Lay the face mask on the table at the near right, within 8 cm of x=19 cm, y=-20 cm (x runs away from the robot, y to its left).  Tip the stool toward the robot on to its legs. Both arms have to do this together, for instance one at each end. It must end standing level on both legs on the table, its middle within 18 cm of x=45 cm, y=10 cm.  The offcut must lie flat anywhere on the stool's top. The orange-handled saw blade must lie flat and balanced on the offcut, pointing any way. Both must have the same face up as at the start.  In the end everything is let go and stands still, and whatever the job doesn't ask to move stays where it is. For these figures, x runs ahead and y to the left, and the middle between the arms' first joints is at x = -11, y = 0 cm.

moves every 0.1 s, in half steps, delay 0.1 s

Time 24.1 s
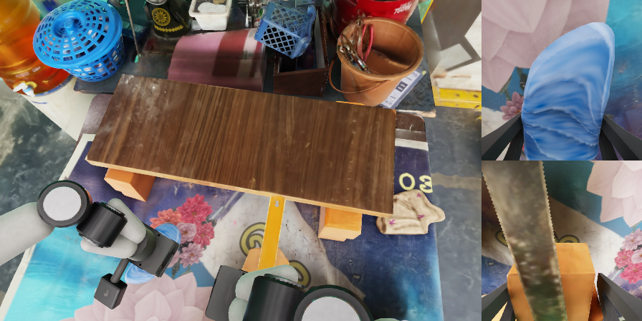C566 R496636256499600499404499528066e571556216 L445673276500600500413499548061e380590239

R529500615502490498490e477488558
R517492617504488501490
R513494617503488504490 L524496488500496500490
R516500615500490502490 L547490476500490500490
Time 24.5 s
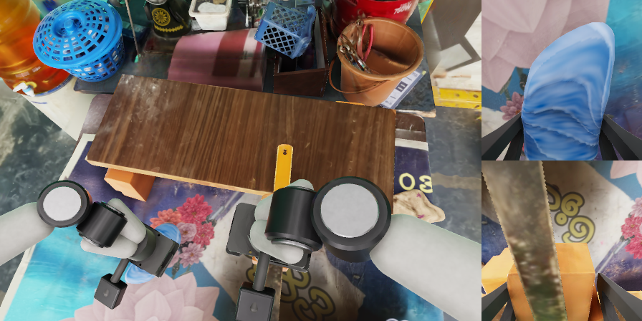C566 R503636278501600499402501522066e567555226 L445673275498600501412498547061e380591239

R516502613500490502490 L581482461500484498490
R511500608500488502490 L601478459502478498490
R513500607500488502490 L613480462501470496490
R513502607500490502490 L616484467499464496490
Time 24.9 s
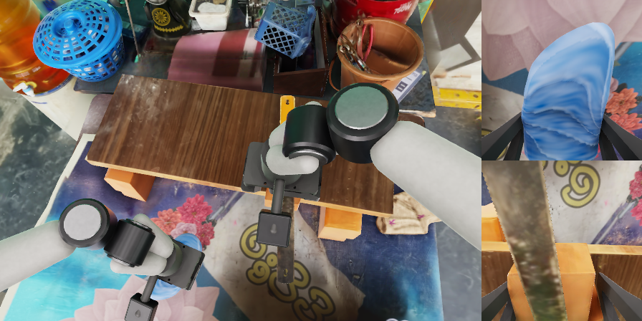C566 R508635301500600500401500515066e559560238 L463669268498600502405498532061e385596240

R513514603500490500490 L619492469497462496490e561548514
R512526599500490500490 L625492472499462496490e572544521
R499544555498492502490 L621494495504466497490
R486556516 L621494507504468497490
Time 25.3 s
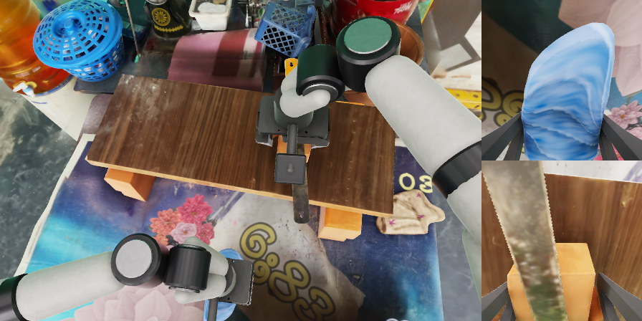C566 R512639320502600501401501511066e549566248 L486668262499600501400498506061e398605242

R485550494 L625500498499472496490e603538524
R498534498 L626506488497476496490e606520532
R500514500 L625502506504478497490
R502508500 L628498516506476497490
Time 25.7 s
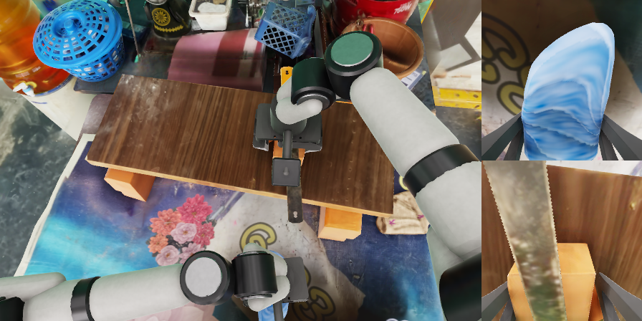C566 R510646319500600500400500509066e545570250 L508670262498600500401498486061e418612245

R500506498500500500520 L624506504501478496490e618502515
R500506498500500500520 L620518493497480496490e614490516
R502506498498500500519 L580534503501488496490
R502504498 L546542509503494493490
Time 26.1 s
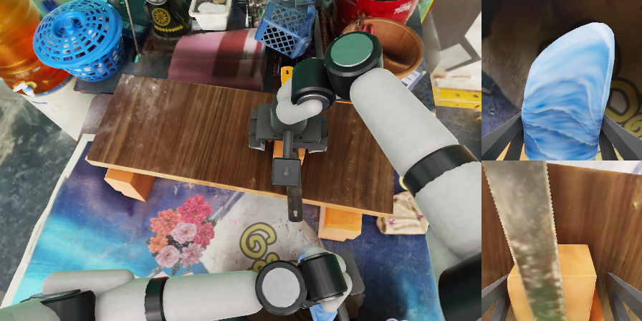C566 R510646319500600500400500509084e545570250 L528675262498600500404498474061e436613247

R500480500 L514542502
R500458500 L502536500e512490510
R500424502 L507512503e509482519
R505400503 L509498507
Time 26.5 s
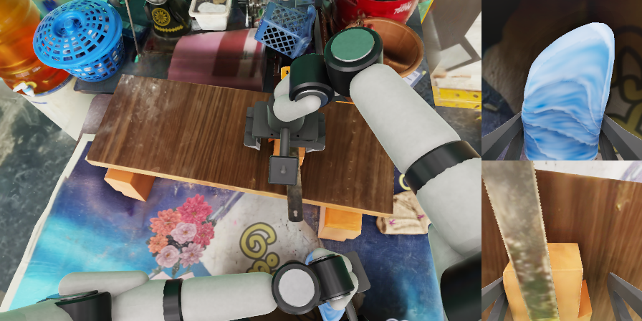C566 R509640318498600498400499509084e546567250 L529681262499600500404499473061e440613247

R505402505 L507498507502500498520
R505414505 L506500501500500498520
R506454499 L506498501500500498519
R504484499 L507498503e506490509
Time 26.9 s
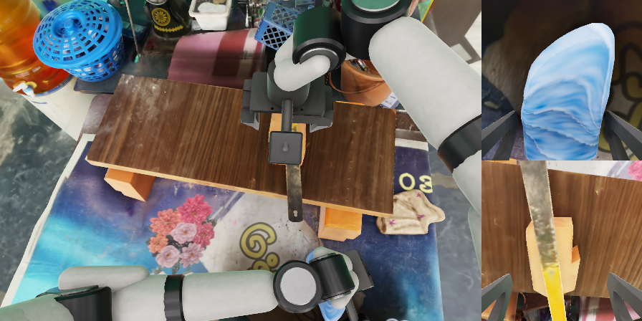C566 R509623320499600500400499509084e547558250 L529681262499600500404499472079e440611249

R502500498 L507476503e501482518
R501504496 L503454504
R501502496 L502424502
R501504496e498486500 L496410499
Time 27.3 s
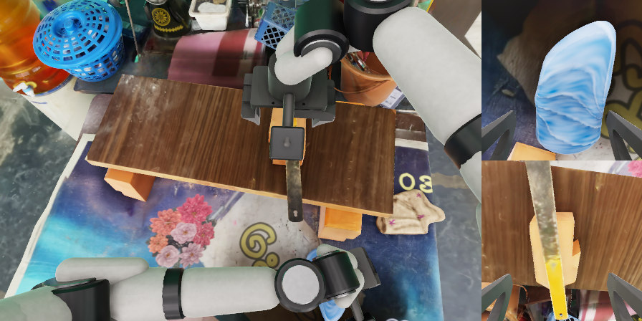C566 R509623320499600500400499509084e547556249 L531672262501600501404501472079e440607252

Re496486501 L492416501e491448546
R503496504 L492426501e496440549
R501492506 L491458509
L495486505
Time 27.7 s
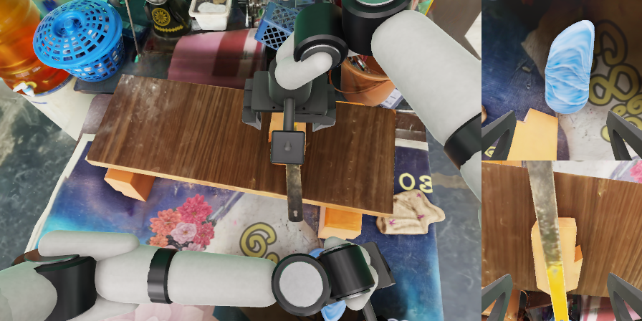C566 R510624319500600499400500509084e547555249 L532657263502600502404502473079e439601258

L492506499
L490506500
L492506499
L492506499
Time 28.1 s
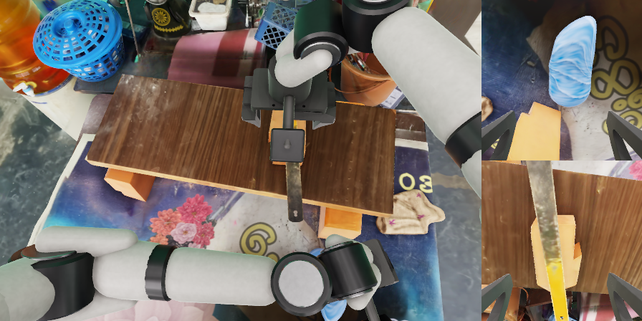C566 R509623319500600500400500509084e547555249 L531657263501600501404501473079e439600259

L496504499
L496502501
hold
hold
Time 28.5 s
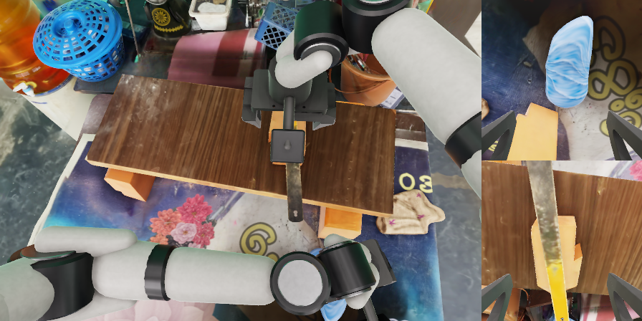C566 R510624319500600499400500509084e547555249 L530658263500600501404500473079e439600259

hold
hold
hold
hold
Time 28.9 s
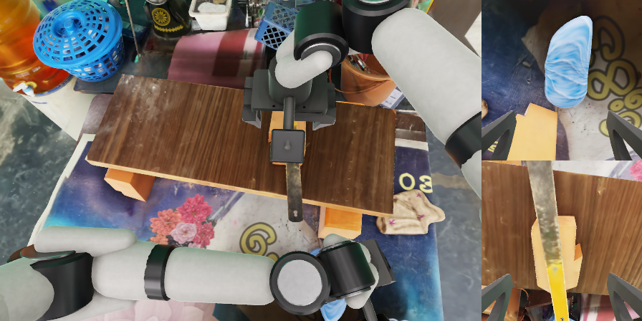C566 R510624319500600499400500509084e547555249 L530658263500600501404500473079e439600259

hold
hold
hold
hold
